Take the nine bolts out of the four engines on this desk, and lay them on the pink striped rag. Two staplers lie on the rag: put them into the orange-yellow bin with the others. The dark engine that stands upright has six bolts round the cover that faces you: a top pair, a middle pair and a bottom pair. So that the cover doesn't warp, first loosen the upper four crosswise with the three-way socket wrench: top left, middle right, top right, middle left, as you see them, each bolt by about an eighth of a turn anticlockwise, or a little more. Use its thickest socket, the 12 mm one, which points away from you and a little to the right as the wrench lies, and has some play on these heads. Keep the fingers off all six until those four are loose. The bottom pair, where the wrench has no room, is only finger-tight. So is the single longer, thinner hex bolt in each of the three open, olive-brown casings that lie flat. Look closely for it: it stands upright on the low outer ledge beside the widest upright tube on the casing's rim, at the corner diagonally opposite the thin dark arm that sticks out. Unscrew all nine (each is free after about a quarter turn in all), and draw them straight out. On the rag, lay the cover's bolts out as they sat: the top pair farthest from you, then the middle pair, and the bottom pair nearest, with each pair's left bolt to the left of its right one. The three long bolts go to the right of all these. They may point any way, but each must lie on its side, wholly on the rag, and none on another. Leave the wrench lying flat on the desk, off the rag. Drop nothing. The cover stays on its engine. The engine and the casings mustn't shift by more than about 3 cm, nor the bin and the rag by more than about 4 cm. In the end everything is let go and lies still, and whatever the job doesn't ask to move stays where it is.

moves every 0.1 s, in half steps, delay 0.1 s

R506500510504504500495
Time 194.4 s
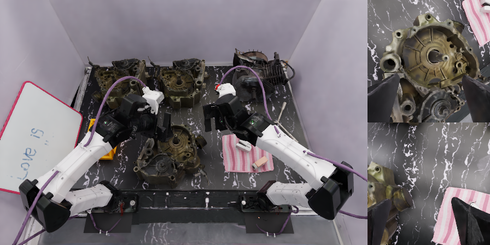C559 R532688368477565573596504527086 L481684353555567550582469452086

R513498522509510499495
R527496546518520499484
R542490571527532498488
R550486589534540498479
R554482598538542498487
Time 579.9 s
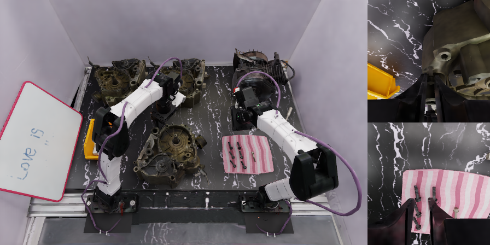C559 R556711372494589546599501511020 L476708370498600500583501444009

R452484561512506500500 L500500504495468499491
R456486559513508502500 L500500504496466498491
R454486560512508500500 L500500504496466498491
R440480571514508501500 L500500504496462498491
R451488555512506500500 L499500503495468499491
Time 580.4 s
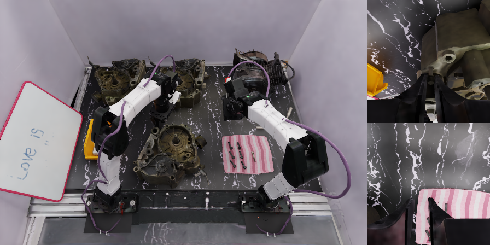C559 R545706385493585552599501510020 L475708370499600499592501461009

R453488554512508500500 L499500503495468499491
R454486555513508499500 L498500501496466500491
R442480571516508500500 L499500503497460499491
R454490553511506498500 L499500503496468498491
R456494552511508498500 L498500501496466498491
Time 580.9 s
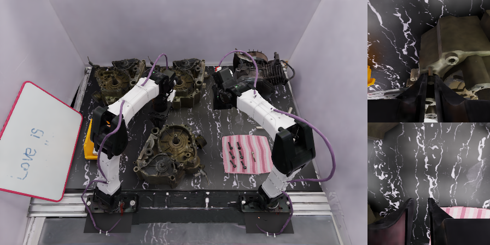C559 R536702395493582558600502510020 L475708370499600498597501476009

R454490555511508498500 L498500501496464498491
R442484567513508499500 L497500499496460498491
R454492548509506499500 L498500501496468498491
R457496544508506498500 L499500498498468497491
R455496545508508498500 L499498498499466498491
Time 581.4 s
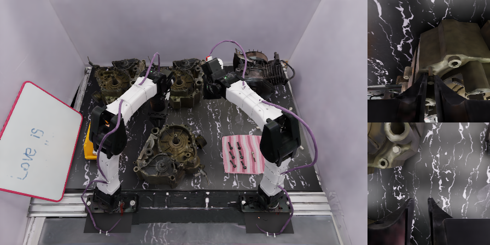C559 R528698405493578563600502509020 L474708370499600497600501493009

R447488559511508498500 L497498499499462498491
R455496545508506498500 L498498501499468498491
R467516534504506495500 L498496501498466497491
R477526528502506496500 L498496501498464497491
R476530530502506496500 L499494498498462497491
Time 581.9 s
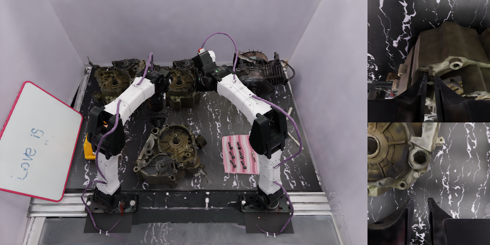C559 R520695414493574567600502508020 L474708370499600497599501510009

R479528527503506498500 L500494500498468497491
R482530520503506498500 L500494500499470498491
R486528515503506498500 L500494500499472498492
R486526515504504500500 L499494498498472497491
R486524515504504500500 L499494498500478496492
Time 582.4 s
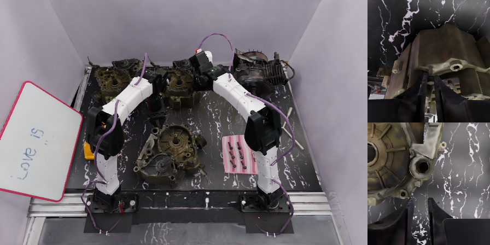C559 R519699417495575566600501507020 L474708370499600497597501525009

R487518513504504500500 L500488500500484496492
R487516510504504500500 L500484500501490497491
R489514509 L500480500499492498492
R489514509504504500500 L500476500499494498491
R489514509 L501476502501494497492
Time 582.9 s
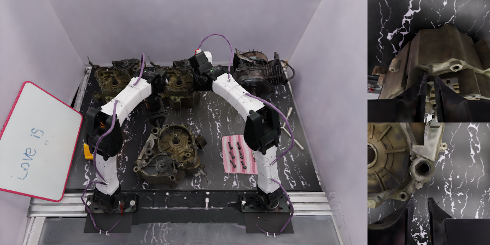C559 R518699418495574567600501507020 L473707370500600498595501530009

R490514506 L501478502500494496492
R493512504 L501484502
R498508501 L501484502
R503504501 L501484502
R503504498 L501484502
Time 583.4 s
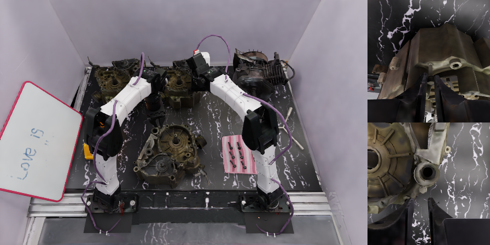C559 R517700419496573569600501505020 L474706370500600498595501530009

R503506498 L501486502
R502506496 L500490500
R502506496 L503494501
R502506496
R502506496
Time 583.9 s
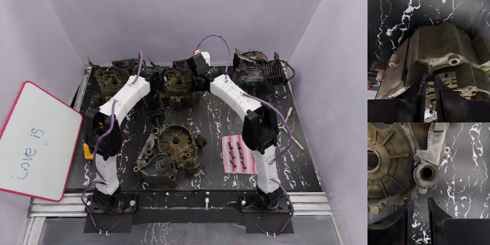C559 R517701419496573568600501505020 L474705370501600497595500532009

R503502498
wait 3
R502506499500502500500
R500514500
R498522501500506500500
R496522505501508502500
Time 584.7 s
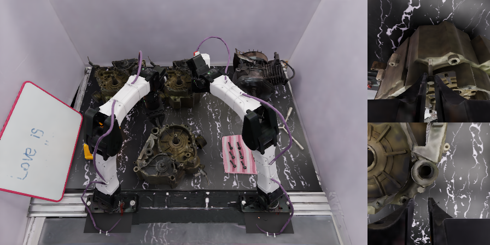C559 R517704418497574567600500505020 L474705370501600497595500533009

R495514508504508502500
R493516509501506502500
R493518509501506502500
R493514509
R494510513
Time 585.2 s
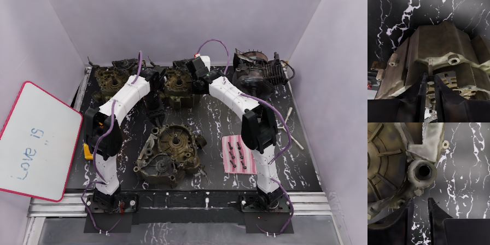C559 R518707419499574567600500501020 L474705370501600497595500533009

R494504517
R495504519
R494502522
R495494519
R495482519506502503500
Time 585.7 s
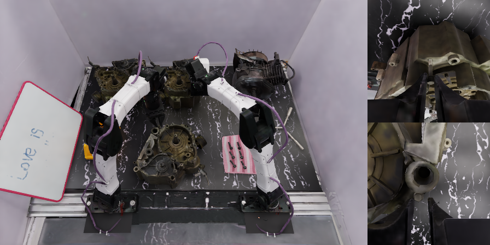C559 R517711419500576565600499501020 L474705370501600497595500533009

R494474517509502504500
R494472517509502504500
R494472517509502504500
R494474517509502504500
R495476515506502503500
R497484511
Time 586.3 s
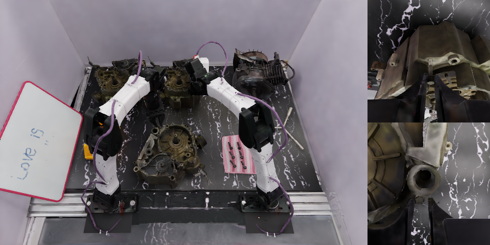C559 R517709421499574567600500501020 L474705370501600497595500533009

R499494505
R502506499
R502512496
R502510496
R502506496
